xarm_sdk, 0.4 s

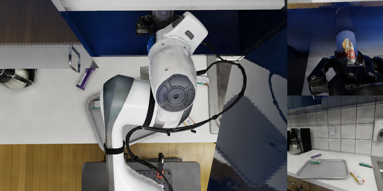R 665 -68 711, 72 1 -70, 0 100 1, 58. Camera 360 -14 1414, 12 -1 -99, 0 -100 1
arm.set_servo_cartesian([664.9, -68.2, 711.3, 179.5, 45.9, 179.9])
arm.set_gripper_position(560)

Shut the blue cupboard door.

arm.set_servo_cartesian([662.9, -67.9, 709.0, 179.9, 45.8, 180.2])
arm.set_gripper_position(745)
